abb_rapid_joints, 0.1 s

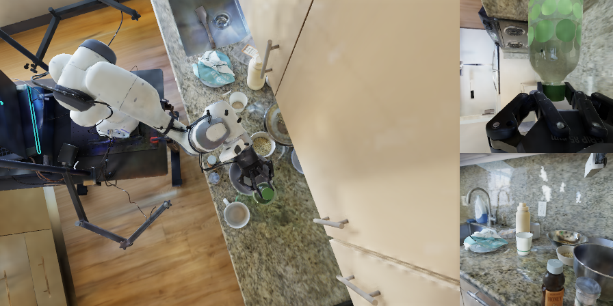R joints -28 11 -3 -106 -100 148 114, 622 -460 411, 40 -87 -30, 91 41 2, 40. Camera 505 -485 1372, 1 18 -98, 99 -12 -1
MoveAbsJ [-28.4,11.1,-3.2,-105.8,-99.7,148.0,113.8], vmax, fine, tool0;
g_MoveTo 40.3;

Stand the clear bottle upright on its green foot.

MoveAbsJ [-30.1,18.4,-3.9,-96.7,-98.7,150.9,110.1], vmax, fine, tool0;
g_MoveTo 0.2;
